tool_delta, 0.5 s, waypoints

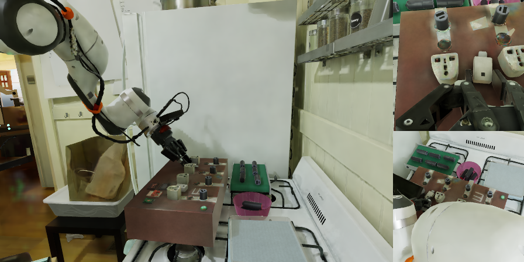R -47 284 826, 65 73 -22, -33 0 -95, 30. Camera 420, -1 20 98, 100 4 0

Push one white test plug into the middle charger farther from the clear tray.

R500502499500500500497
